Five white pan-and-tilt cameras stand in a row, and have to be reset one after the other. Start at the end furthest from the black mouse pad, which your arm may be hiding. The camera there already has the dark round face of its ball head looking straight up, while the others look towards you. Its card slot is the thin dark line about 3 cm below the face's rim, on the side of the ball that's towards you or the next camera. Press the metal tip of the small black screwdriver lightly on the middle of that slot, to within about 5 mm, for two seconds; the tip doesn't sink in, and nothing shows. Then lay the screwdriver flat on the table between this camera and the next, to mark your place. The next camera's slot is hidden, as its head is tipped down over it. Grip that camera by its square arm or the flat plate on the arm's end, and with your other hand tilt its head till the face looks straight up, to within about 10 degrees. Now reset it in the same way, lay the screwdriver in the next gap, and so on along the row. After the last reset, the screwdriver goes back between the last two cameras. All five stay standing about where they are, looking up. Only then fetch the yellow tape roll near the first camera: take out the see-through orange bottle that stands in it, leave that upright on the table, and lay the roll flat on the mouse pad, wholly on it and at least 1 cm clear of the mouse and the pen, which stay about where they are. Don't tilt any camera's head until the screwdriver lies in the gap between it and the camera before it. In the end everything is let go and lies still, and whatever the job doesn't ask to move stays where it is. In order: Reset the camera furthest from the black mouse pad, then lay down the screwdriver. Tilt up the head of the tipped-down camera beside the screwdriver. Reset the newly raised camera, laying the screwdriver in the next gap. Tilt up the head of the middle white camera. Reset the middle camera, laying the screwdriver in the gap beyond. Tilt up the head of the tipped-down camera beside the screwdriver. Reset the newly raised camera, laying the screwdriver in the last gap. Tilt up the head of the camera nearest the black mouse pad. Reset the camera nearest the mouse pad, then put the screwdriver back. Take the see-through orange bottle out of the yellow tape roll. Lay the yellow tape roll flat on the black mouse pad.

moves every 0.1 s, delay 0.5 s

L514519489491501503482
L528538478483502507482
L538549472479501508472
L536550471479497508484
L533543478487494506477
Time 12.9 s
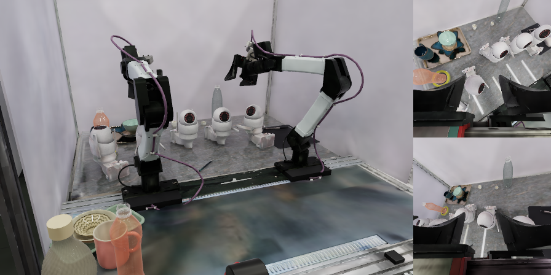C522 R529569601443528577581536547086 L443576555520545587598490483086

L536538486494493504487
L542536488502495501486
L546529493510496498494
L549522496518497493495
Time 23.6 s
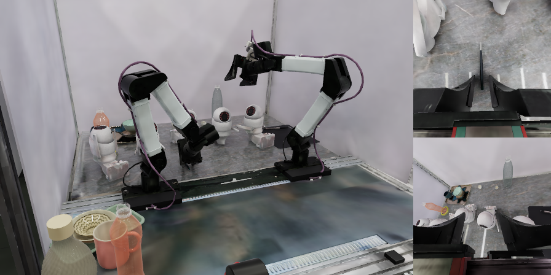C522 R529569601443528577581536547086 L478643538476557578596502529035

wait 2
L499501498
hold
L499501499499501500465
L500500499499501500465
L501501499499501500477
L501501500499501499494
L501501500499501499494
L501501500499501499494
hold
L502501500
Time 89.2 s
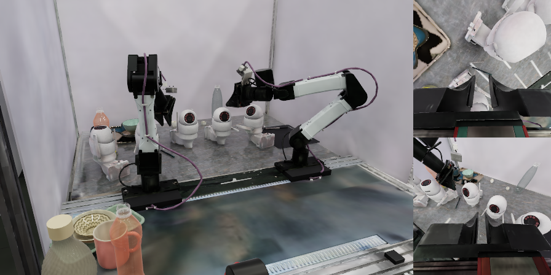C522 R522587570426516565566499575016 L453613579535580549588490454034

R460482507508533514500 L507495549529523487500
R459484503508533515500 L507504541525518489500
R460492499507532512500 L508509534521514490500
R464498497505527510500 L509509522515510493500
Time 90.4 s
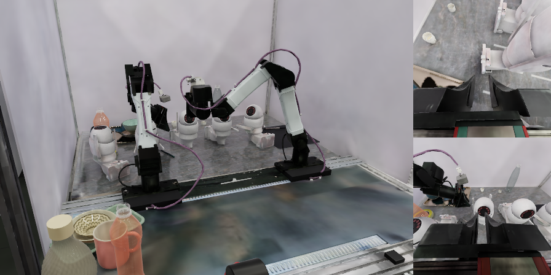C522 R481592569473501596596499527016 L452627603572550549557499417034

R502499498 L506497498500502497500
L504499498
L502500499
R500498500
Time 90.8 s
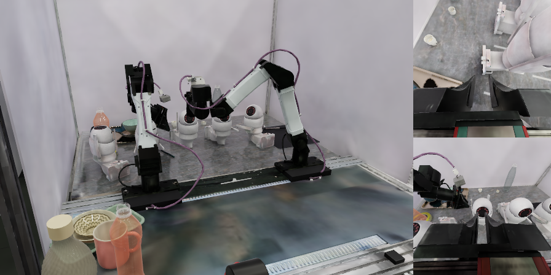C522 R482592569476500597597500524016 L452626604573548549556500417034

R500497500
R500497500
R500497500
R500497500
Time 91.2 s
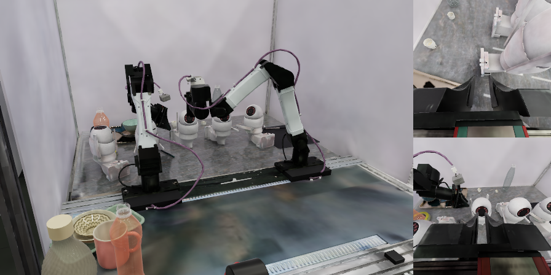C522 R482592569476501597597498524016 L453625603575545548554499416034

R500497500
R500497500
R500497500
R500497500
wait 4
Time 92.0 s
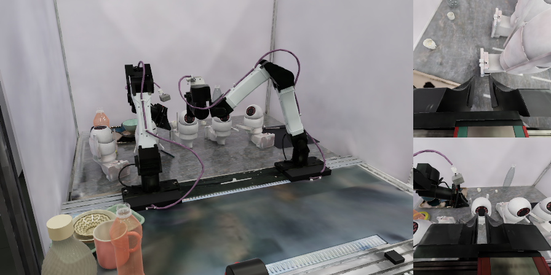C522 R482592569476501597597498524016 L453625603575545548554499416034

hold
R493503517500498500500 L503508504
R487505535500497500500 L506515508502500501500
R484506544500497500500 L508520509
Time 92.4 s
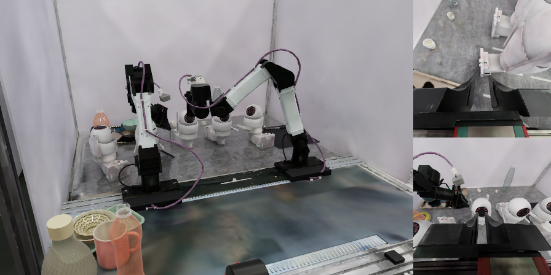C522 R482591569476501597597499524016 L453626603575546547554498416034

R484510548 L509521509
R485516538501497497500 L509516508502499501500
R484522528501496495500 L506512509502499501500
R486523522501497494500 L503506508
R487519520500498495500 L501503507502498502500
R491516516500498495500 L500501506502498502500
R493516511500498495500 L500500506
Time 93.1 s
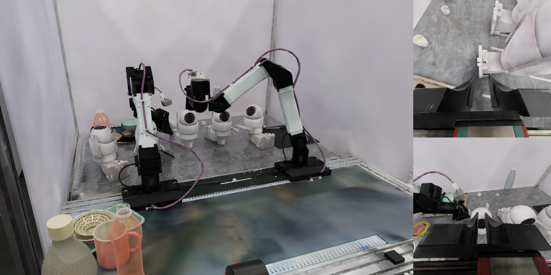C522 R480588582478500597597505522016 L456633603576546546553496415034

R494518506500498494500 L500499505
R495519504500498494500 L500499505
R495519504500499494500 L500499504
R495519504500499494500 L500499503501499501483
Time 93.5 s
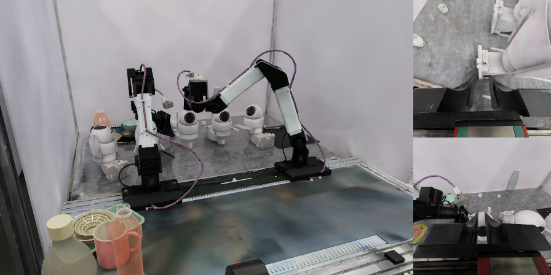C522 R478590587476500597597504524016 L457635604576545546553496415034

R496517504500499495500 L499498502501500501483
R498511504500500496500 L499498501500500500487
R500503503
R501499501
